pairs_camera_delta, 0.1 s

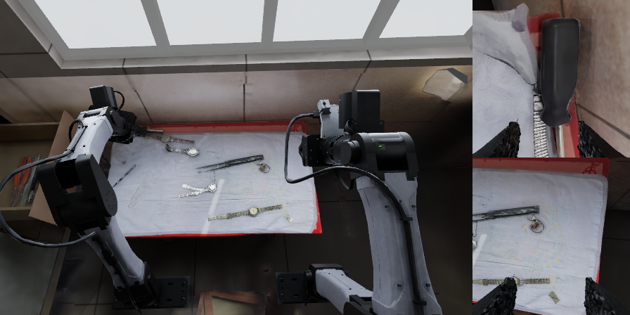R 180 -18 617, -17 -4 99, 99 -4 16, 49. L -370 -98 896, -9 -1 100, 17 -98 0, 43. Camera 821, -2 -45 -89

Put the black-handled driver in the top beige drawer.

R: position x=+0 y=+0 z=+0 rotation rx=+0.0 ry=+0.0 rz=-0.1 grip=+1 | L: position x=-1 y=-6 z=+5 rotation rx=+2.2 ry=-1.8 rz=-0.8 grip=+1
